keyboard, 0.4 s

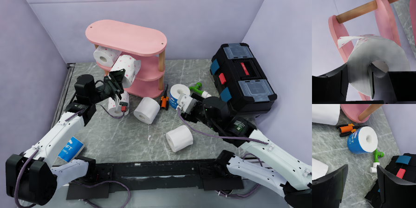R 153 634 395, -47 45 76, 46 -61 65, 55. L -140 564 505, 74 18 65, -31 95 9, 32. Camera 860, 0 85 53, 100 -1 0

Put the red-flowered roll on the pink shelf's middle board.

R> x1 L> d7 f2 w16 x32
